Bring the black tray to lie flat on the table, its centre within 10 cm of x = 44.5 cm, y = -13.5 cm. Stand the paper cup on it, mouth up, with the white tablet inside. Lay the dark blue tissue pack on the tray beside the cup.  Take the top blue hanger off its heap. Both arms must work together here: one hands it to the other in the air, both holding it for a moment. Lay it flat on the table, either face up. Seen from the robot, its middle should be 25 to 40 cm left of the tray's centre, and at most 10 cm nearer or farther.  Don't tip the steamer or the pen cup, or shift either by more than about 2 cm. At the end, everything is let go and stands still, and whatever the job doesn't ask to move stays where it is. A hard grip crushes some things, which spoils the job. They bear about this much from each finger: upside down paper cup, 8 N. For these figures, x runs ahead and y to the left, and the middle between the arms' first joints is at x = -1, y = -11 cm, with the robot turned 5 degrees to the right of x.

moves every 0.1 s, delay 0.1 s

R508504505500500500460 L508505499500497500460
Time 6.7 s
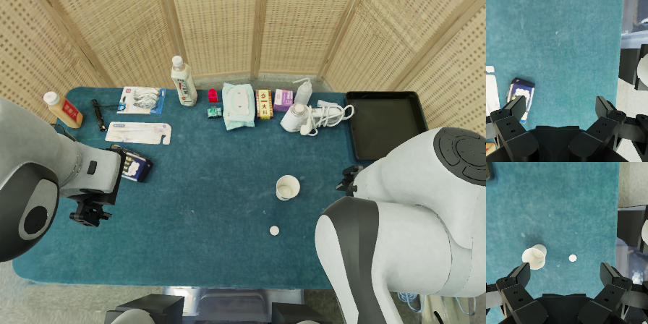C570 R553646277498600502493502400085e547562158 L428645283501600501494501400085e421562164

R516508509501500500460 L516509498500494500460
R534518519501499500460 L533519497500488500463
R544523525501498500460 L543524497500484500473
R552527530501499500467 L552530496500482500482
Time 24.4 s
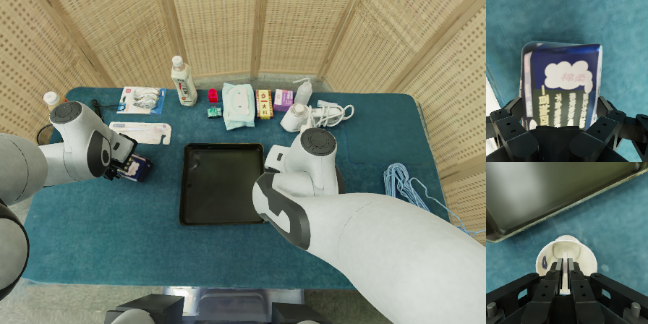C570 R535703305500600500539500592006e542559222 L400715327500600500467500406085e415569247

R499510502 L501509502
R500503502 L500502501
L500498501
hold
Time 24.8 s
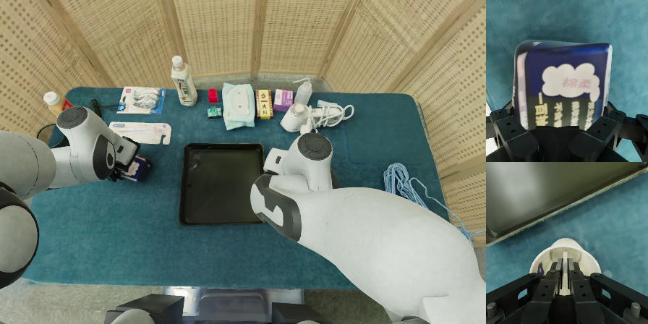C570 R535707305500600500539500592006e541561226 L400719327500600500467500406085e415572251

hold
hold
hold
R500500500500500500514 L501499500500500500460
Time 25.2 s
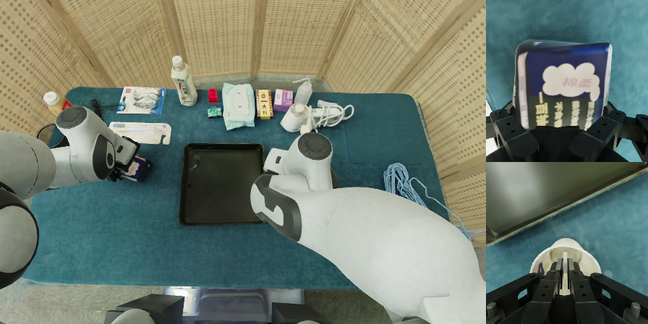C570 R535707305500600500539500592006e541561226 L400719327500600500467500406085e415572250

R500500500500500500507 L500500500500500500460
R500487500500500500507 L500500500500500500460
R500474500 L500500500500500500460
R505461500501499503540 L500489500499500500460
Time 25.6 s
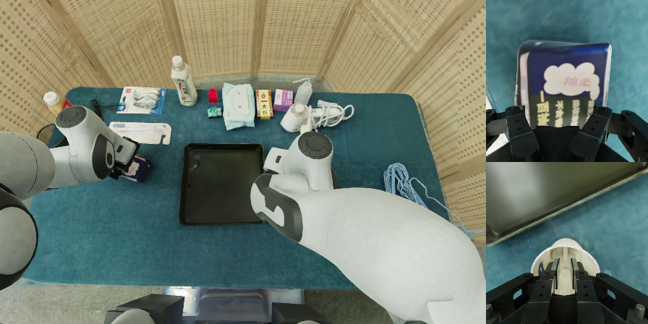C570 R535705305500600500539500592014e542560224 L400718327500600500467500406063e415571249

R511458499501497507540 L500476500499500500460
R521477498501494514540 L505456499500503500460
R521493499502493516540 L505467499
R530504501505491524540 L509467495500503500490
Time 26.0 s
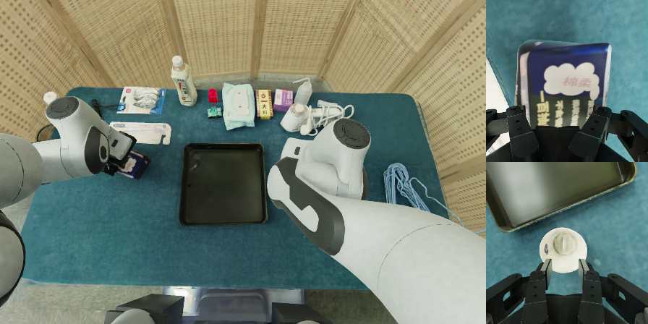C570 R540691305486599502533503594038e548556213 L401708327500600500465500406063e417567244

R528507502506488530540 L529480491500514501490
R529504505500489532534 L552479486500524501490
R523503509502491525525e556513521 L541490488500515500490
R510505505506492519516e586515502 L510500496500503500490
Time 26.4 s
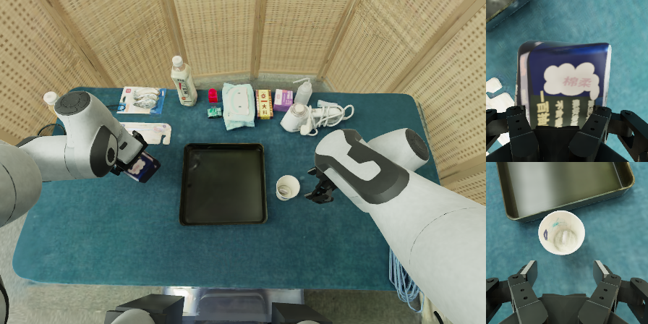C570 R550693305460592501522509597073e552558218 L416700323500600500446500416063e421562234

R504510503511488530508e647541488 L513500497501511500490
R511512505514484544500e700581475 L548499488500525500490
R512506514518483552500e723608463 L576498481500529500490
R506490528523484558500e728631446 L566498482501528500490
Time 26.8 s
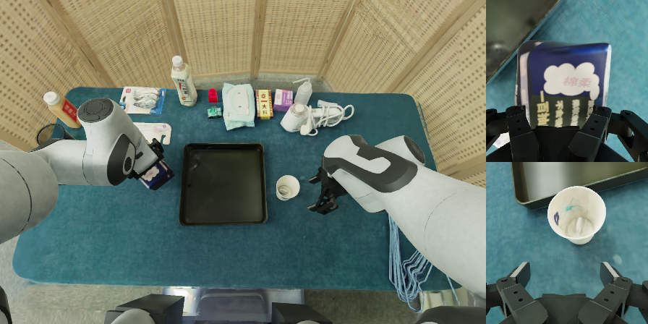C570 R552706297453588489514520597085e564564226 L430700318500600499426500432063e424561232

R504466542528489553500e704623427 L554498485501528500490
R509448552531494545500e672610413 L558499484501528500490
R518438557531500534500e636594409 L562501484501527500490
R524440551527503523500e598576416 L559504485501526500490
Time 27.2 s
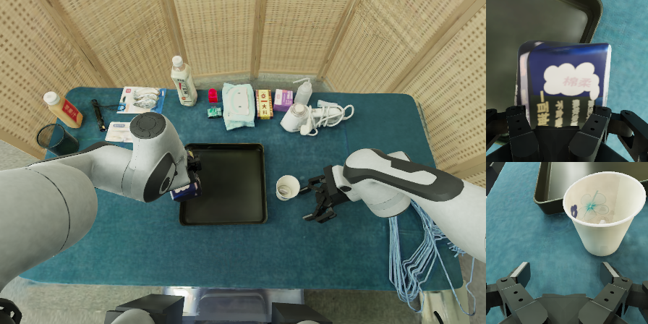C570 R548714295428567483496521598085e599582226 L456700310500600499405500469063e430560230

R523453536520504513500e562557434 L536521491500517501490
R513477515509502505500e530535463 L520535497500509500490
R494502499 L504538503501503500490
R489506503498498498500 L500529504
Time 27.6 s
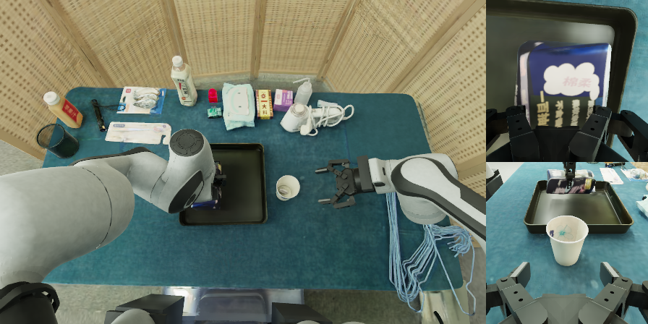C570 R555700305417556499498499600085e622602204 L470710306500600499400500491063e434563236

R498502503e506513497 L500515504
R504501498e511521487 L501511503
R499501498 L500506503
R497501501 L500501502
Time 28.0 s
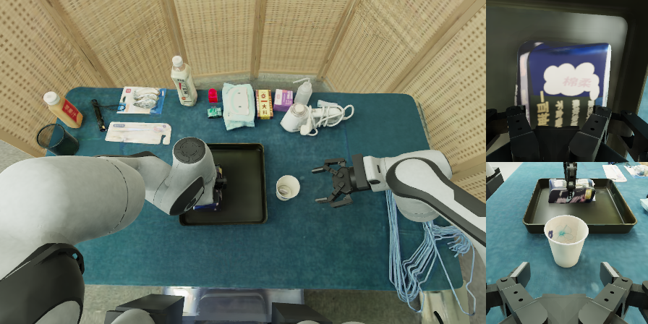C570 R554701305417556498497500600085e623605205 L470718306500600500400500491063e435567243

R497500503
R499499503
R502501498
R503502497
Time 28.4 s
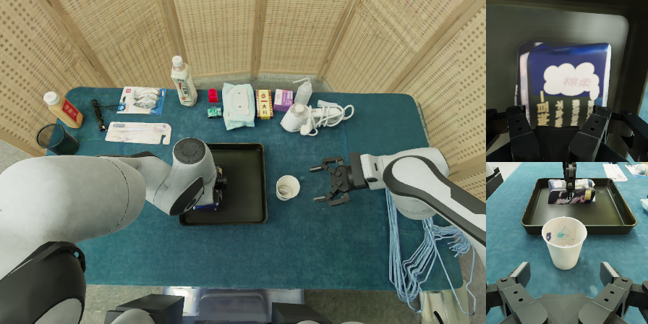C570 R553701306418557497497500600085e623605206 L470718306500600500400500491063e435567243

hold
R497499502
hold
hold
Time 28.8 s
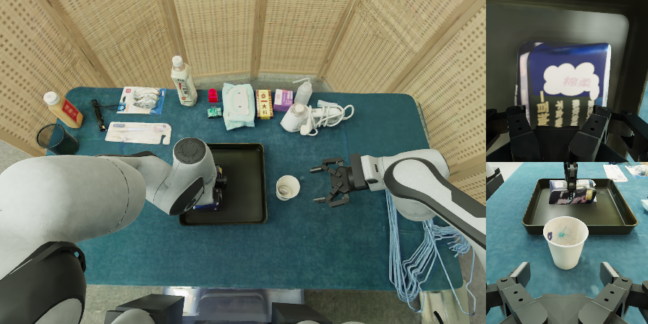C570 R553701306418557497497500600085e624607205 L470718306500600500400500491063e435567243

hold
hold
hold
hold
